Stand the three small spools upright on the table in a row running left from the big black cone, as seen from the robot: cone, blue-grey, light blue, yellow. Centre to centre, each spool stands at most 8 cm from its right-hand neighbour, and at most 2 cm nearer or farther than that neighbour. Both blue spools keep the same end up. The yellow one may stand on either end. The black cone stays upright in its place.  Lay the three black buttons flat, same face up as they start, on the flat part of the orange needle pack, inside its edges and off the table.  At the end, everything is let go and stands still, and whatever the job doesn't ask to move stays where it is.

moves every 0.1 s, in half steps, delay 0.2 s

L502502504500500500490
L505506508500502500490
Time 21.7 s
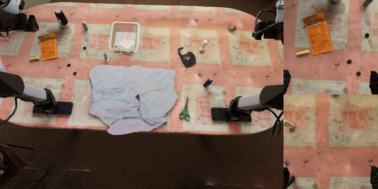C569 R631667383503588547600499496094 L374669392500590544600500499094

L509512513500502500479
L514516519500502500484
L519520528502504500477
L519524534502502500484
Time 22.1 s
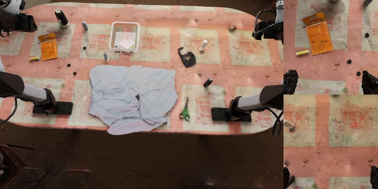C569 R631667383503588547600499496094 L375670393500590544600500498073

L527536550504504500485
L536544563504506500492
L529534553
L530532559506504499500
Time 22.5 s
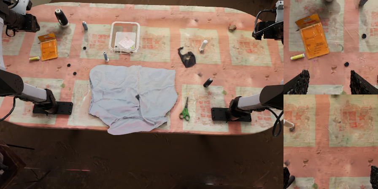C569 R631667383503588547600499496094 L380676397503590543600500493046

L530534563508502499500
L539544571508506499500
L530536555506504499500
L530534557506502499500
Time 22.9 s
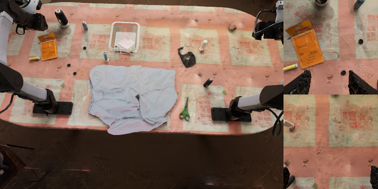C569 R631667383503588547600499496094 L385682405505590543599500489046

L534532561508504499500
L543544570508506499500
L534538555504504500500
L532538557506504499500
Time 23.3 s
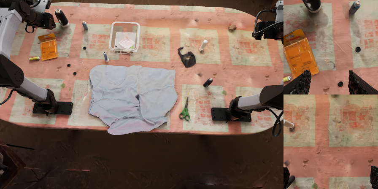C569 R631667383503588547600499496094 L390688413507590544599500485046

L536536561508504497500
L543544570508506497500
L536540555504504498500
L536540555504504500500
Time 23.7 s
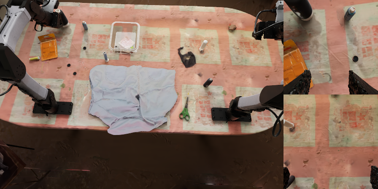C569 R631667383503588547600499496094 L396695421508589545598500482046

L538536559506506499500
L547542570508506497500
L538530559508504497500
L538522565510504497500
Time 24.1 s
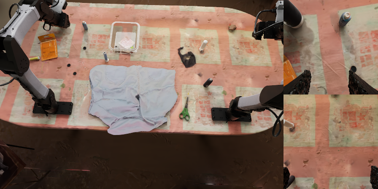C569 R631667383503588547600499496094 L400702426510590543598500479046

L541514572514502497500
L548520582512502497500
L541518566510502497500
L534516557510500499500
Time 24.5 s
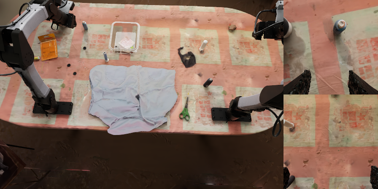C569 R631667383503588547600499496094 L405710434511590543597499476046

L527510550510500499500
L529508551510498499500
L527510548510498497500
L524508542508498497500
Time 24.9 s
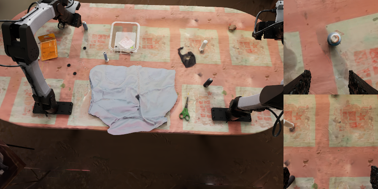C569 R631667383503588547600499496094 L410715440512589543597500474046

L520502536508498497500
L517500534508498497500
L517502530508500499500
L517504528506500499500
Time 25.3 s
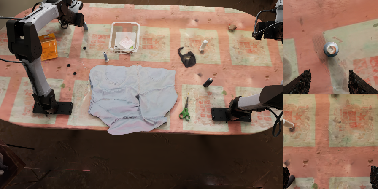C569 R631667383503588547600499496094 L412718443512589544597499475046

L519506528506500499500
L517502528506498497500
L514498525506498497500
L512494523508498497500
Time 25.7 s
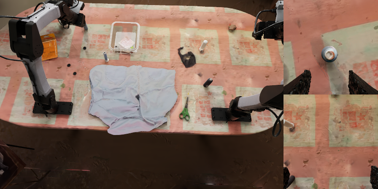C569 R631667383503588547600499496094 L413721445512589543597500474046

L512492521508500499500
L512492521506500499500
L510494517
L510494517
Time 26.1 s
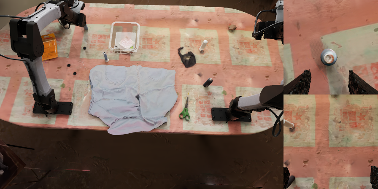C569 R631667383503588547600499496094 L413721445512589544597500475046

L509496513
L507496509
L503498506
L500498504
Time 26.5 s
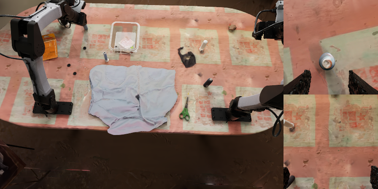C569 R631667383503588547600499496094 L414720447512588545597500474046

hold
hold
hold
hold
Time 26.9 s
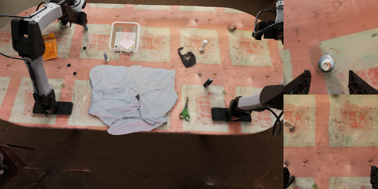C569 R631667383503588547600499496094 L414720448512588546597500474046

L498512504
L499524506
L497536510
L497540508
L494540505
L492536501
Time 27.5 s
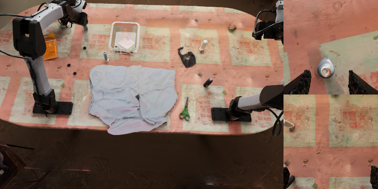C569 R631667383503588547600499496094 L415723450512588547597500475046

L492530497
L491534493
L491538491
L489540491
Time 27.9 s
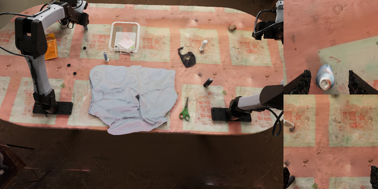C569 R631667383503588547600499496094 L415725452513587548597500475046

L489544489494500501500
L491540487494500501500
L490534485494500501500
L492526485494500501500
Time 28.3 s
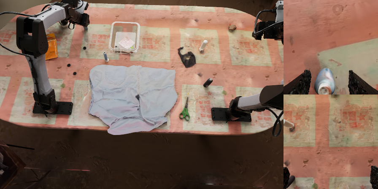C569 R631667383503588547600499496094 L416727452513586549597500475046

L490524485494500501500
L490524483492500501500
L490524483492500501500
L492522485494500501500
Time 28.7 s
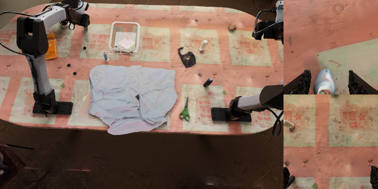C569 R631667383503588547600499496094 L416728452513586549597500475046

L493514489
L493506495
L498498502
L500496502
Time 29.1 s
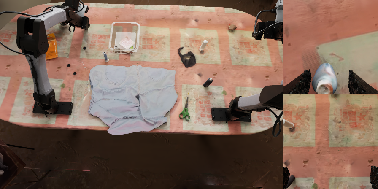C569 R631667383503588547600499496094 L414731450512588546597500475046

L502496502
L502496502
L502496502
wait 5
L500496502500500500495
L500496502500500500495
L500496502500500500492
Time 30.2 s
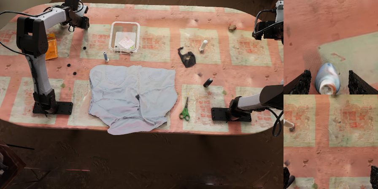C569 R631667383503588547600499496094 L414731450512588546597500475044

L500496502500500500492
L500496502500500500492
L500496502500500500492
L500496502500500500492
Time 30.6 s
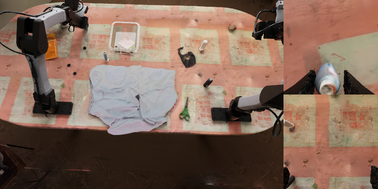C569 R631667383503588547600499496094 L414731450512588546597500475034

L500496500500500500492
L500498500500500500492
L500500498498500500492
L500502498498500500492
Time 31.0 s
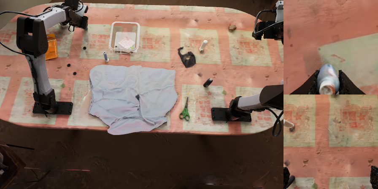C569 R631667383503588547600499496094 L414731451512588547597500475022

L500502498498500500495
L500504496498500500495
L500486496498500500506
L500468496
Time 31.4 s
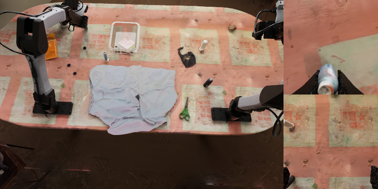C569 R631667383503588547600499496094 L414730451512587547597500475021

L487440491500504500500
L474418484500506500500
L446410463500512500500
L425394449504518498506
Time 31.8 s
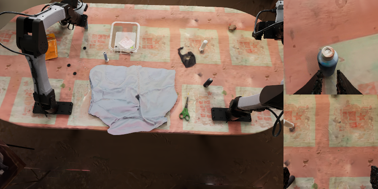C569 R631667383503588547600499496094 L414728451512588545597500475018

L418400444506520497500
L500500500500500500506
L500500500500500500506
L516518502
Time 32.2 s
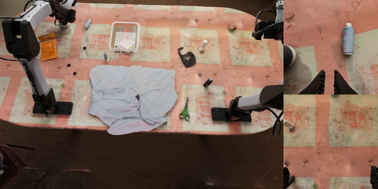C569 R631667383503588547600499496094 L401714448512587547596501473013

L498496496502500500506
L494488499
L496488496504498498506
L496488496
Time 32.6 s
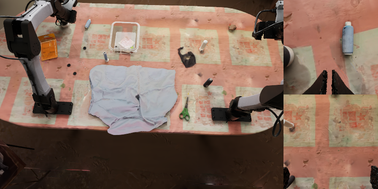C569 R631667383503588547600499496094 L403717448512588545596501472007

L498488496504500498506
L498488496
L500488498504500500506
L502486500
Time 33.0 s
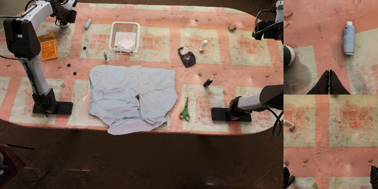C569 R631667383503588547600499496094 L402718448512589545596501472003

L502486502504500500506
L502490504
L502496504502500500506
hold
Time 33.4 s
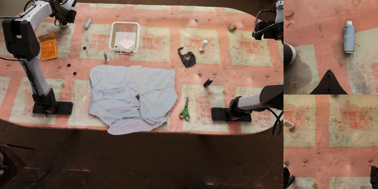C569 R631667383503588547600499496094 L402716447512588546596501472000

hold
hold
hold
hold
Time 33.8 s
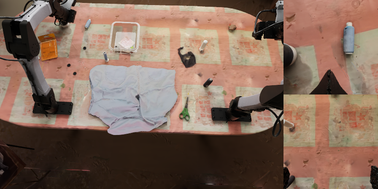C569 R631667383503588547600499496094 L402716448512588546596501472000

L500502502500500500514
L502502502500500500509
L502502504498500500518
L505502506498500500513
L509502511494500501522
L516504517492498501514
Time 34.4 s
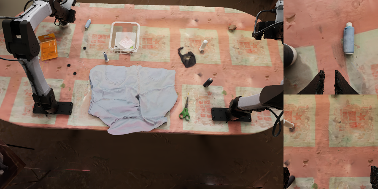C569 R631667383503588547600499496094 L402716448512588547596501472022

L533520529482498504513
L549554529469498507507
L557588527459498508500
L551608511455496510500
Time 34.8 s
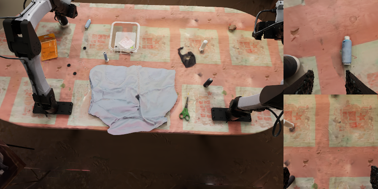C569 R631667383503588547600499496094 L405710454513586550596501472041

L531600493459494510500
L514596483465494509500
L504588478471494509500
L502582482477496508500
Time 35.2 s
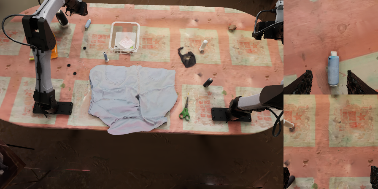C569 R631667383503588547600499496094 L415720462513591538596499472043

L502570484481496508500
L502568484483498508500
L500562484485498508500
L499562486487498507500
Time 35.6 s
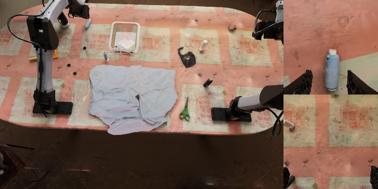C569 R631667383503588547600499496094 L415726461511593534596498473043

L499568486487498507500
L499568486487498507500
L500574484486498505500
L501576486486500505500
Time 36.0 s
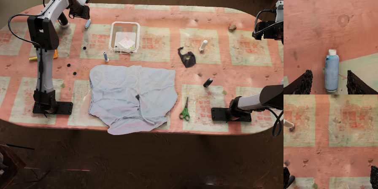C569 R631667383503588547600499496094 L415727461511593534596499473043

L501576486486500505500
L501566488488500505500
L501562486488500505500
L500560484486500505500
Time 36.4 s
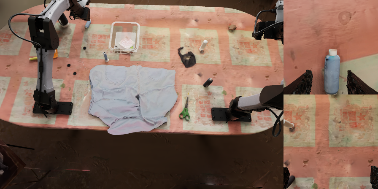C569 R631667383503588547600499496094 L415729461511593534596499473043

L501556486488500505500
L501554486488500505500
L501554486488500505500
L501550486488500505500
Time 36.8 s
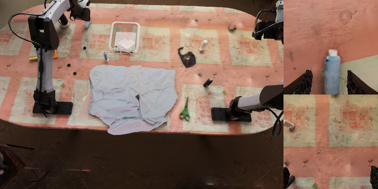C569 R631667383503588547600499496094 L415731461511594534596499473043

L499536488490500505500
L499516492494498503500
L498500496
L498494496
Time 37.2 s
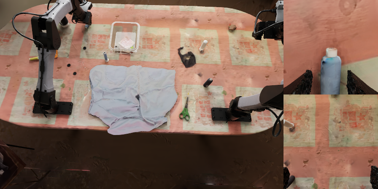C569 R631667383503588547600499496094 L415738460509595529596499473043

L498494496
L498494496
L498494496
L498494498
